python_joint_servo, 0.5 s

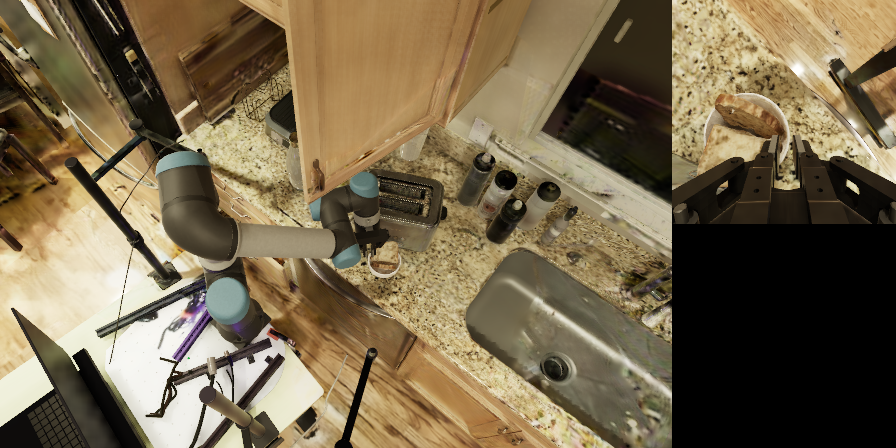R joints -214 -88 123 -126 -106 98, 401 -192 120, -14 -24 -96, -75 66 -6, 13. Camera -110 -497 1435, 35 30 -89, 65 -76 0
arm.servo_j([-3.733, -1.538, 2.146, -2.197, -1.857, 1.707])
arm.gripper.move(0.013)

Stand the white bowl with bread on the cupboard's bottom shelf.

arm.servo_j([-3.736, -1.500, 2.186, -2.276, -1.884, 1.693])
arm.gripper.move(0.012)
